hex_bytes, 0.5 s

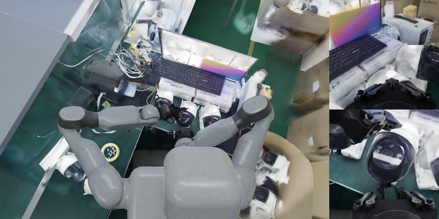R 140 1237 283, 9 87 48, 99 -12 2, 24. L 150 1172 394, 74 57 35, 42 0 -91, 0. Camera 1365, 1 95 32, 100 -2 0

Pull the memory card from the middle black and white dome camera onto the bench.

7FF7EC8AB801806818FFF7B0803838800800800FFF
